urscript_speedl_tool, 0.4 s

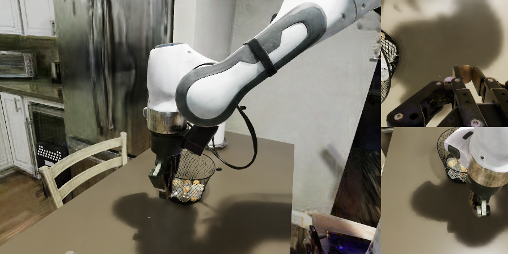R -41 349 516, 0 100 3, -32 3 -95, 20. Camera 481, 2 33 95, 100 -6 0

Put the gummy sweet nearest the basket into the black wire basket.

speedl(in_tool([-0.005, -0.136, -0.044, 0.00, 0.01, 0.01]), a=5)
rq_move(255)
